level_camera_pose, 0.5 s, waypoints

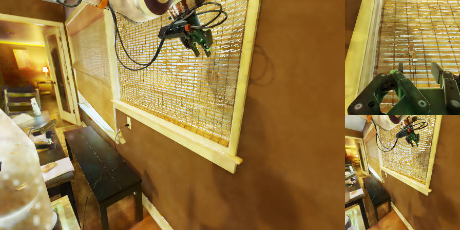R 124 -45 685, 52 72 46, -65 -1 76, 49. Camera 384, 0 30 95, 100 -2 0
R531489421552572546435499576049

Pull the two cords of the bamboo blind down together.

R543475434554571546435500576050
